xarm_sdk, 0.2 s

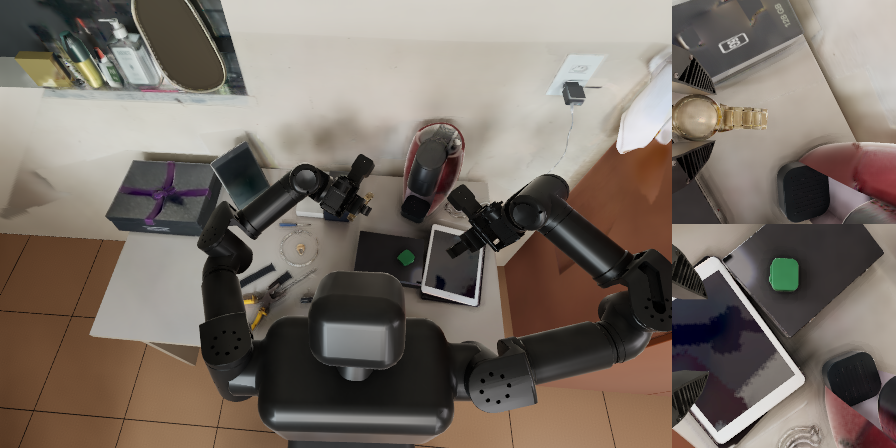R 365 -290 175, 20 17 -97, 64 -77 0, 59. L 520 -18 128, 39 -28 -88, -59 -80 0, 39. Camera -119 14 1174, 48 3 -88, 3 -100 -2
right.set_servo_cartesian([365.4, -290.0, 174.7, 180.0, -15.0, 40.0])
right.set_gripper_position(532)
left.set_servo_cartesian([520.4, -18.4, 128.0, -180.0, -28.6, -36.5])
left.set_gripper_position(350)

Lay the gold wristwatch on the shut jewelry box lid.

right.set_servo_cartesian([365.5, -290.0, 174.7, 179.9, -15.1, 39.9])
right.set_gripper_position(540)
left.set_servo_cartesian([497.6, -26.7, 120.2, -180.1, -28.3, -33.9])
left.set_gripper_position(256)
